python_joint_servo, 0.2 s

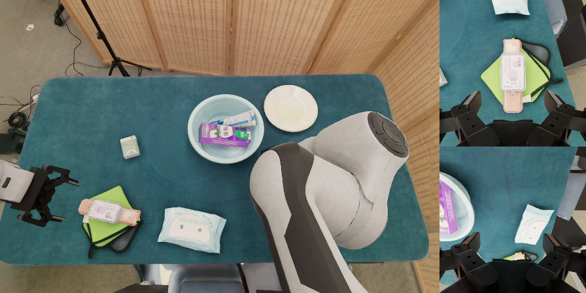R joints -13 -28 22 -153 39 122 27, 365 -112 261, -2 37 -93, -100 -6 -1, 85. L joints 3 -13 30 -152 -12 125 94, 322 388 172, -6 -37 -93, -99 17 0, 85. Camera 226 -29 856, 37 2 -93, 5 -100 0
right.servo_j([-0.220, -0.496, 0.380, -2.671, 0.676, 2.121, 0.463])
right.gripper.move(0.085)
left.servo_j([0.050, -0.235, 0.520, -2.657, -0.212, 2.187, 1.643])
left.gripper.move(0.085)

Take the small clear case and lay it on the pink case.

finish()
